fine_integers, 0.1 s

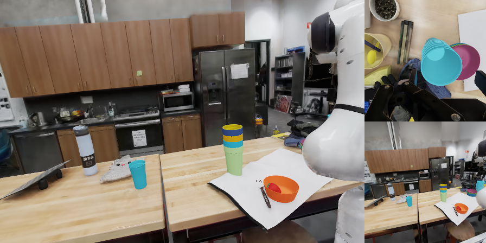R 428 -502 249, -1 1 -100, -10 100 1, 88. Camera -222 447 479, 94 -24 -24, -27 -96 -10
42751,-50242,24890,1506,-31302,-144,8840

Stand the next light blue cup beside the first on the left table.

42826,-50254,22280,1482,-31369,25,8840
